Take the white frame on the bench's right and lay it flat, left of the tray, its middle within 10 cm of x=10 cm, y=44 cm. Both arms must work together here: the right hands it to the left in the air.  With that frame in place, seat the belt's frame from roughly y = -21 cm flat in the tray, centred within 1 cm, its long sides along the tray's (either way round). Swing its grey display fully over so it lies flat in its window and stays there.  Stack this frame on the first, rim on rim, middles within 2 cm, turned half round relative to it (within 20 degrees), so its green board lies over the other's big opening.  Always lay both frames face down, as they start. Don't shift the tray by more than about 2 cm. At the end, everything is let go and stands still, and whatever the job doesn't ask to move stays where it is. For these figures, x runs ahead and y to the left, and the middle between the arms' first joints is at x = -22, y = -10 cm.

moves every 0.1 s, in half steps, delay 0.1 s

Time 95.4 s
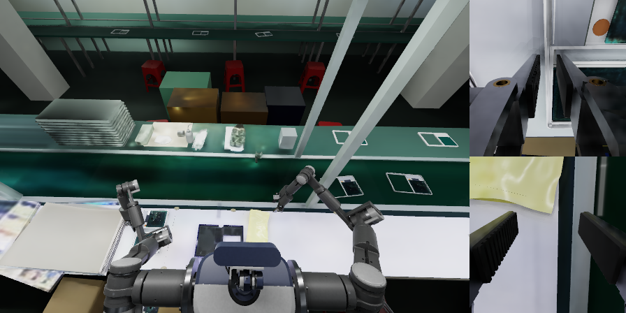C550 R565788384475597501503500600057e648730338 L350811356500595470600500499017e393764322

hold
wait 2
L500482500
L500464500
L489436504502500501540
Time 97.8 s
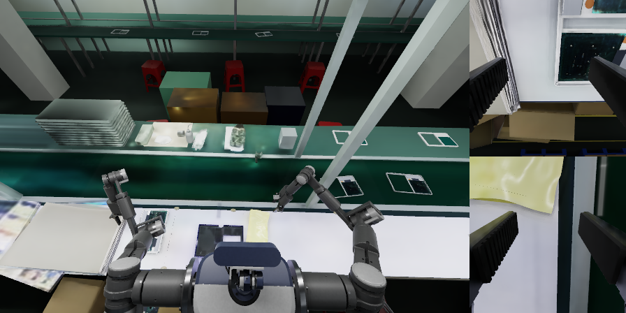C550 R565788384475597501503500600057e648730338 L345786355500595470600499500072e384754331

done
